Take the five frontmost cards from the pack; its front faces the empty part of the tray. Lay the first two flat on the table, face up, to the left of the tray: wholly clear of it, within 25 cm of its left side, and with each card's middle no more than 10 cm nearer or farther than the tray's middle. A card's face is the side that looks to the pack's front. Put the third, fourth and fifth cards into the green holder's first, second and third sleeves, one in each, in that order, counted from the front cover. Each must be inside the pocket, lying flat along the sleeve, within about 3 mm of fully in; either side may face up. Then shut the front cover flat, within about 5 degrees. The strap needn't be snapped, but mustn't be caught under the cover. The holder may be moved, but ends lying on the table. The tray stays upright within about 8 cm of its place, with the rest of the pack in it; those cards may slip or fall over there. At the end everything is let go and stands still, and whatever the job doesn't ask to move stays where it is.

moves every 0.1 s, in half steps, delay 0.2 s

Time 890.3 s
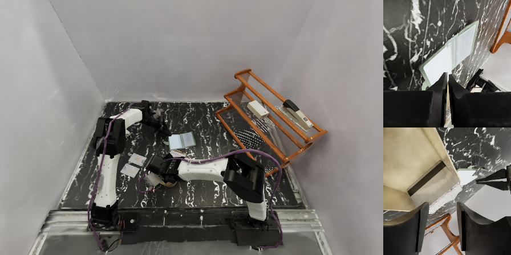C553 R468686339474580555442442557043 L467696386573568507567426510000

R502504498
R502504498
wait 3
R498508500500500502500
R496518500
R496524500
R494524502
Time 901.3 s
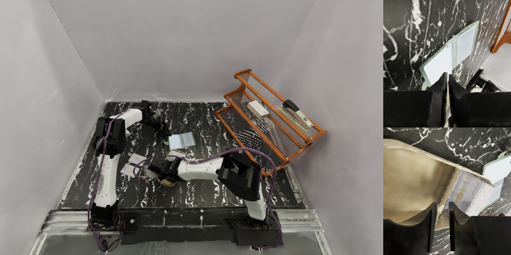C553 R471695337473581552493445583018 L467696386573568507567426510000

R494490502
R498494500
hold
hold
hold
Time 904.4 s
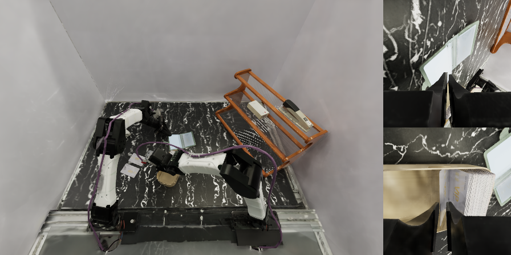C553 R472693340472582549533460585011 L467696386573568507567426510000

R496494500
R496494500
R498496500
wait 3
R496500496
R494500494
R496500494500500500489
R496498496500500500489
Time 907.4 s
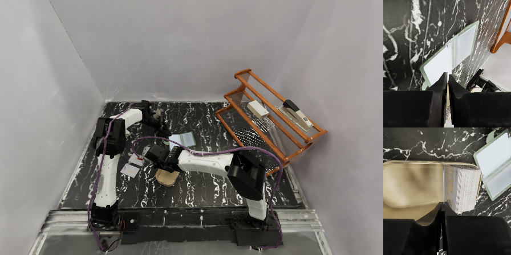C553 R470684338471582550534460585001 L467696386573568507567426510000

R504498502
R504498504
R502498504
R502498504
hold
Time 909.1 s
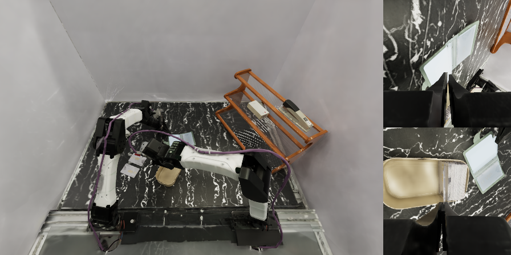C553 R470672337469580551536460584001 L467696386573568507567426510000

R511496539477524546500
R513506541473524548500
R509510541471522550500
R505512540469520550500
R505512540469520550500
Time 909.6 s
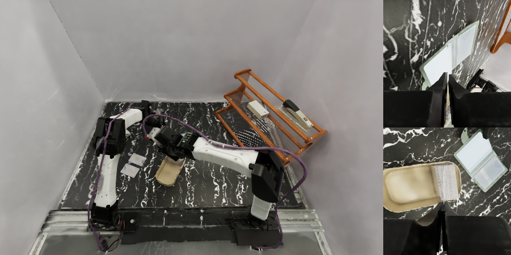C553 R476667345460577550556477580001 L467696386573568507567426510000

R505510538469518550500
R505508538469518550500
R505508538467516550500
R503508540468516552500
R503512538465514551500 L500498504502498500500
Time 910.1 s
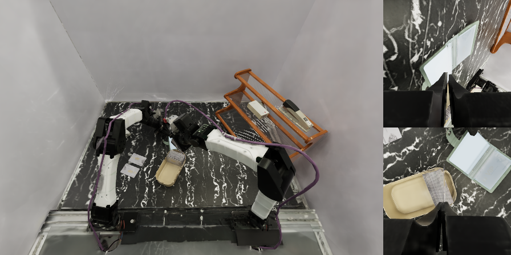C553 R483668355450573546571505570001 L467696386573568507567426510000

R504514536465514551500 L501498508
R505518538465512551500 L504506506504496500500
R505526540463510549500 L508514505506494500500
R507538546459508547500 L508522499504496500500
R507550550457508545500 L506522498
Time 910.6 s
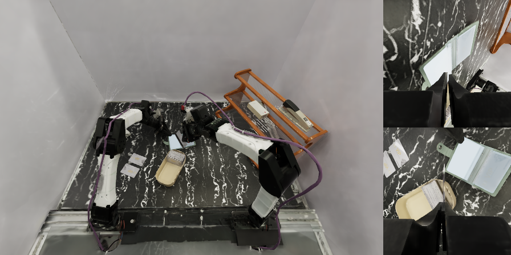C553 R489668364438565543576536555001 L467697387573567508567426510000

R507562548455508543500 L504514502
R507560548455506545500 L504514502
R505552548457506545500 L506518500
R505548550457506547500 L506518498
R506544552461504543500 L506516498502500502500
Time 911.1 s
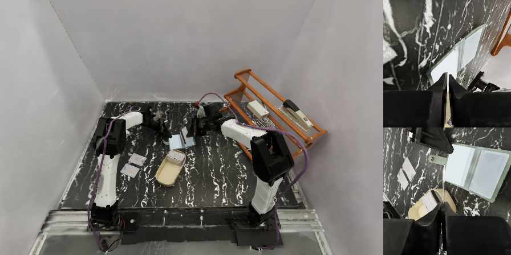C553 R495677374429560537571563533001 L467701386574567509566426511000

R504540552465504543500 L504512496
R501540542474502534500 L504510496
R498542532480500527500 L504510496
R487540515487496519500 L504510496
R478536506493492515500 L504510496
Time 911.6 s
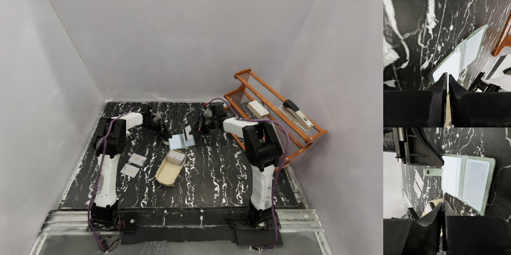C553 R499687383422554532560580510001 L467701386574567510566426511000

R478536500497492512500 L504508498
R480532497499490510500 L504508498
R482532495499490510500 L502508496
R479536491499490508500 L502508496
R477538490499490508500 L500508496
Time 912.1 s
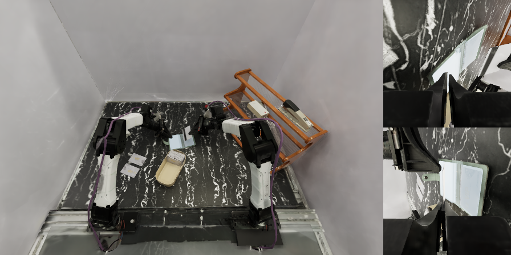C553 R498691386421552532557582507001 L467702386574566510566425511000

R475540486497490508500 L498508496
R479542485496490506500 L498508496
R485542485494492506500 L498508496
R489538485494492504500 L498508496
R491536487494492504500 L498506496
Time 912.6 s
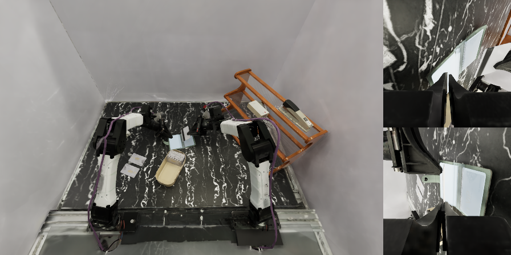C553 R496692386420551532556582508001 L468702386574566511566425510000

R491536485494492504500 L500506496
R491536485494492504500 L498506496
R491536485494492504500 L498506496
R493534484494492504500 L500506496
R495522486496494504500 L498506496
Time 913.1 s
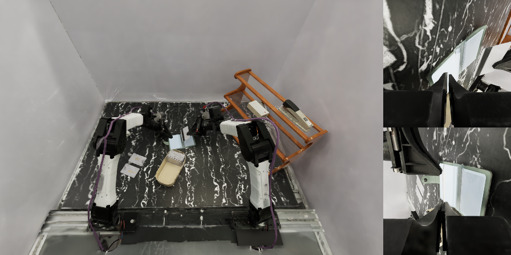C553 R495693386420551532556583508001 L468702386574566511566425510000

R497508490498496504500 L498506496
R499500492 L498504496
R500498496 L498504496
L500504498
L500504498
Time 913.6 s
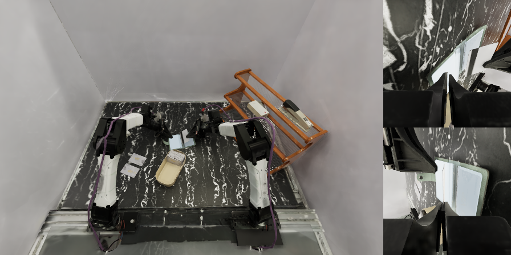C553 R494697384418549528553584508001 L468702386574566511566425510000

L500504498
L500504500
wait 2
L500504498
hold
R500494504501500508500
R501492508501500516500
R500494506499500520500 L498504500
R502500506500500522500
R504508504498498522500
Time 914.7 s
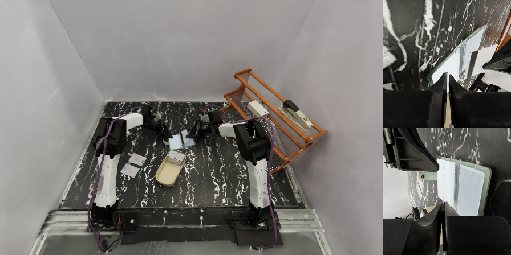C553 R493697384416547528551586508001 L468702386574566511566425510000

R508514505496500522500
R513518507495500520500
R513516507495500518500
R511510507497500514500
R510510505499500508500
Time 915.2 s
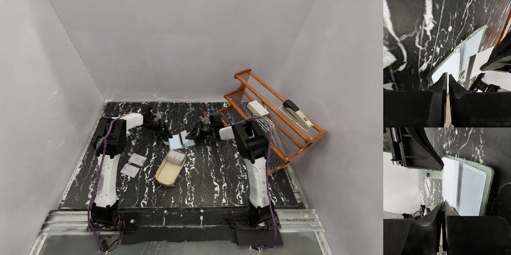C553 R493699383411537526539592506001 L468702386574566511566425510000

R510512505
R508514503
R506518502
R506520502
R506520502
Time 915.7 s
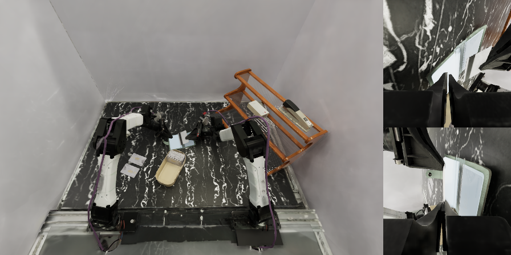C553 R492699383409533525536593506001 L468702386574566511566425510000

R504518504
R504518504
R506516504
R506516504
R506514504
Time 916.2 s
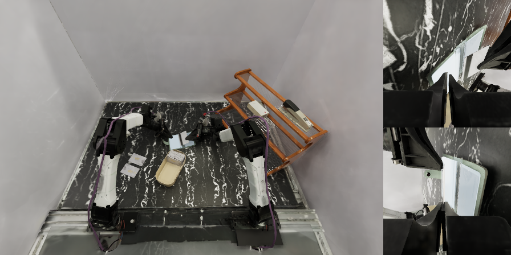C553 R492700382409533525536593506001 L468702386574566511566425510000

R506514504
R506514504
R504508502
R504502502
R504500504
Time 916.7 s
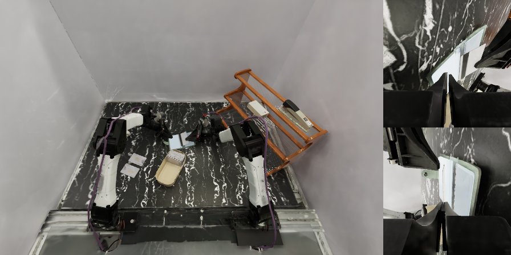C553 R492702382409533525536593505001 L468702386574566511566425510000

R504500504
R502500502
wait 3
R502500502
hold
R504502502
R504502502498500500500
R502502502
R502502500
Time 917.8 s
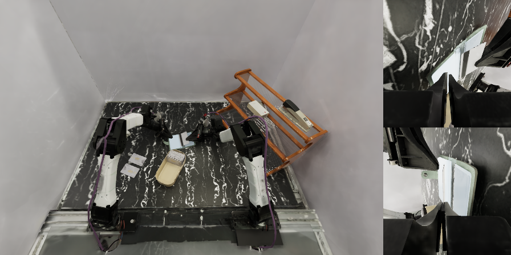C553 R493702383409533526536593505001 L468702386574566511566425510000

hold
hold
hold
hold
hold
hold
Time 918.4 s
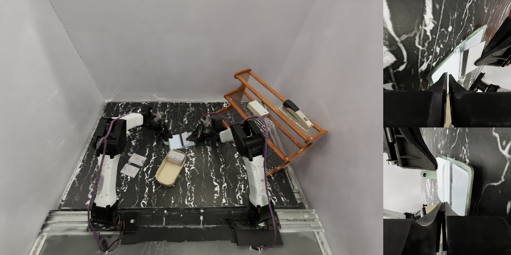C553 R493703383409534526536593504001 L468702386574566511566425510000

hold
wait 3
R496500500
R494500498
R494500498
R494500498
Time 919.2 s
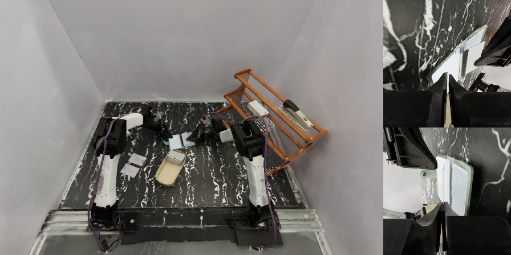C553 R494703383409534525536593503001 L468702386574566511566425510000

R494500498
R494500498
R494500500
hold
hold
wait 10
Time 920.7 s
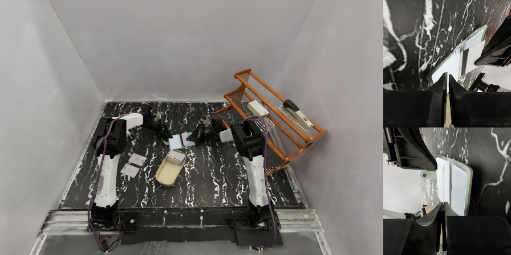C553 R493703383409534526536593504001 L468702386574566511566425510000

hold
R498498498
R498498498500498498500
hold
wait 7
R500496500
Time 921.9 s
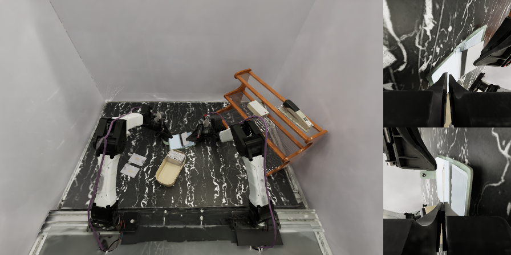C553 R493703383410535525536593503001 L468702386574566511566425510000

R500496500
R500494500
R500496500
R500496500
R500496500
R502498504
R506500506500502500500
R506498506
R506496506
R506496506
R506494506
R506494506
R506494506
R506494506
R506494506
R504494506
R502494506
R500494504
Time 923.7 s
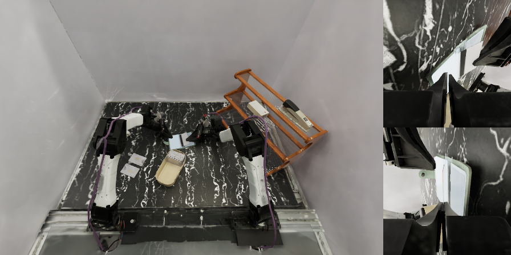C553 R493703382410535525537593503001 L468702386574566511566425510000

R500494502
R502496502
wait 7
R500496500
R500496500
hold
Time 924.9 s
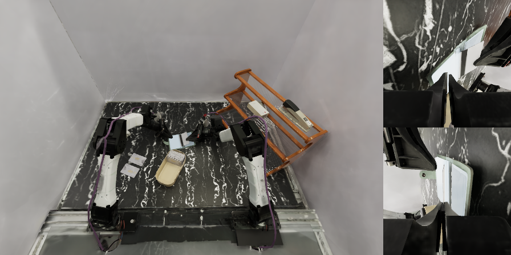C553 R493703383410535525537593503001 L468702386574566511566425510000

hold
hold
hold
hold
hold
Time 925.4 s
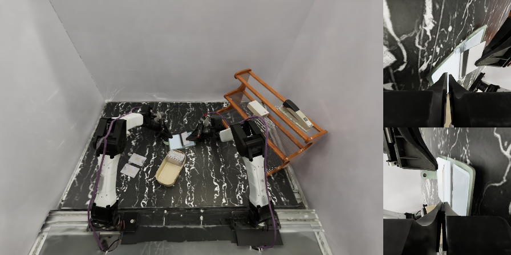C553 R493702383410535525537593503001 L468702386574566511566425510000

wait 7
R500502500502500500500
R500504498
R502504498
R500502498
R502504498
R502504498
R502504498
hold
hold
hold
hold
hold
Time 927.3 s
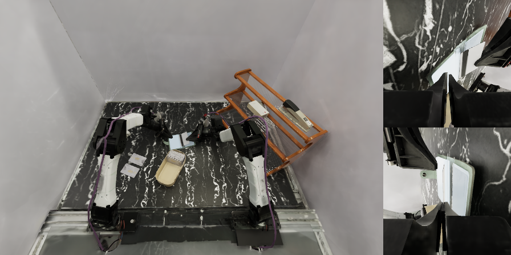C553 R493702383410535525537593504001 L468702386574566511566425510000

hold
R496500498500498500500
R490500495
R487500491500496500500
R489500493
R492500495
R492500495
R492500495
R492500495
R492500495
R492500495
R494500494
R496500498
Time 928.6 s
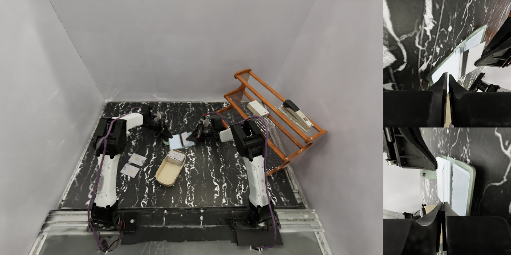C553 R493702383410534525537593505001 L468702386574566511566425510000

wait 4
R496500498
R494500498
R492500499
R490500499
R490500499
R490500499
R490500499
R490500499
R490500499
R490500499
R492500499
R494498500
R496500500
